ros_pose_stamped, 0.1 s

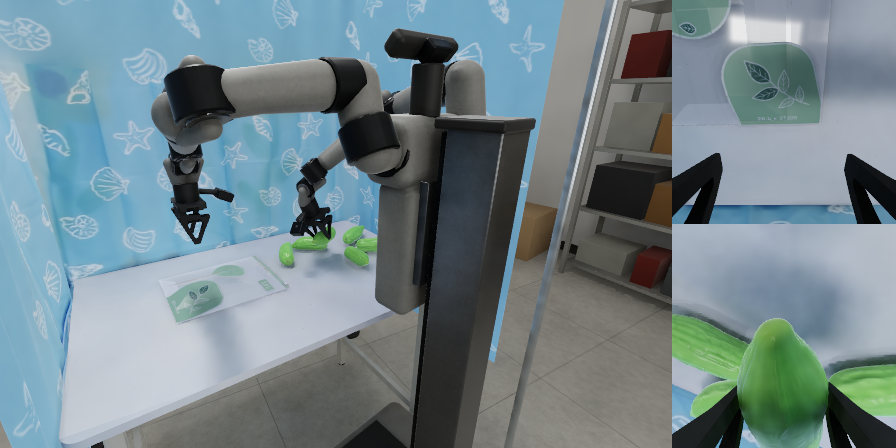R 402 -62 94, -11 -35 -93, 92 32 -23, 49. L 410 343 201, -1 -1 -100, -99 12 1, 79. Camera -454 592 530, 72 -60 -34, -64 -77 0
right_pose: {position: {x: 0.4025, y: -0.0622, z: 0.0937}, orientation: {x: 0.556, y: 0.810, z: -0.178, w: 0.052}}
right_gripper: {position: 0.0488}
left_pose: {position: {x: 0.4097, y: 0.3426, z: 0.2010}, orientation: {x: 0.665, y: -0.747, z: 0.000, w: 0.005}}
left_gripper: {position: 0.0786}

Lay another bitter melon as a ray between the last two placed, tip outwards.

right_pose: {position: {x: 0.3961, y: -0.0520, z: 0.0677}, orientation: {x: 0.591, y: 0.786, z: -0.175, w: 0.045}}
right_gripper: {position: 0.0065}
left_pose: {position: {x: 0.4098, y: 0.3425, z: 0.2009}, orientation: {x: 0.665, y: -0.747, z: 0.000, w: 0.005}}
left_gripper: {position: 0.0795}
